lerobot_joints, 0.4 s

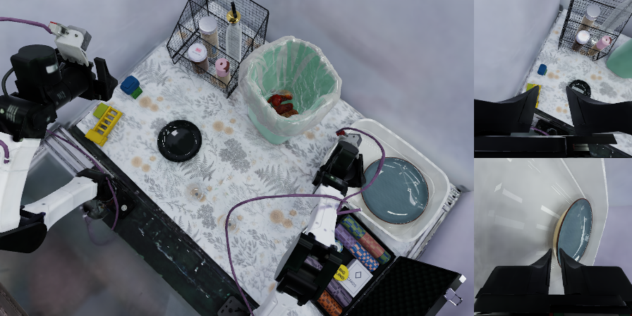R joints 13 135 99 -11 34 -33, 569 -288 45, 67 -42 -61, 25 -65 72, 17. L joints 24 56 72 -51 1 -1, 247 411 301, 75 33 -57, 40 -91 1, 59. Camera 188 -95 963, 18 16 -97, 66 -75 0
{"right_j1.pos": 13.4, "right_j2.pos": 135.0, "right_j3.pos": 98.7, "right_j4.pos": -11.1, "right_j5.pos": 33.7, "right_j6.pos": -33.4, "right_grip.pos": 19, "left_j1.pos": 23.8, "left_j2.pos": 56.3, "left_j3.pos": 72.4, "left_j4.pos": -51.5, "left_j5.pos": 0.6, "left_j6.pos": -0.7, "left_grip.pos": 64}

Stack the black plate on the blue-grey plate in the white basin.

{"right_j1.pos": 15.1, "right_j2.pos": 129.8, "right_j3.pos": 101.4, "right_j4.pos": -19.2, "right_j5.pos": 35.1, "right_j6.pos": -31.5, "right_grip.pos": 20, "left_j1.pos": 23.8, "left_j2.pos": 56.3, "left_j3.pos": 72.4, "left_j4.pos": -51.5, "left_j5.pos": 0.6, "left_j6.pos": -0.7, "left_grip.pos": 65}
